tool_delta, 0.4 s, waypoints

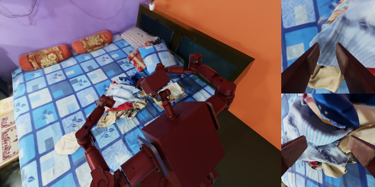R -1 979 861, -55 82 15, 80 48 35, 74. L -305 991 690, -16 86 48, 94 -2 35, 28. Camera 1127, 1 78 62, 100 -1 0

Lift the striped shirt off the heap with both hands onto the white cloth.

R499502501500500500500 L497498503501500500472
